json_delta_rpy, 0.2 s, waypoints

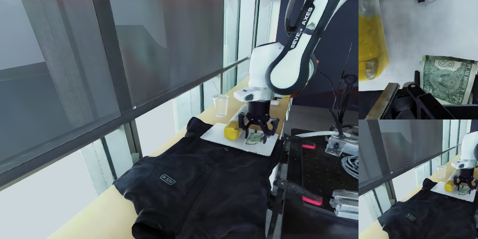R 456 -64 65, 0 1 -100, -100 7 0, 66. Camera 341 578 444, 54 -73 -41, -82 -56 -9

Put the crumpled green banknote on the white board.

{"arm": {"position": {"x": -13.4, "y": -33.5, "z": -5.0}, "rotation": {"roll": -0.5, "pitch": 0.0, "yaw": 1.4}, "grip": 0.30}}
